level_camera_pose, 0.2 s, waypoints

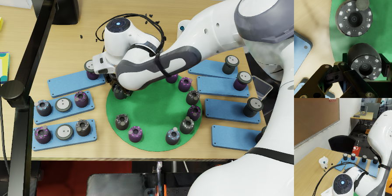R -33 844 558, 1 100 0, 84 -1 -54, 53. Camera 877, 7 84 54, 100 -9 0
R492711390501600500584499446053

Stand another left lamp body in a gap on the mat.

R489713390497600502586503448014
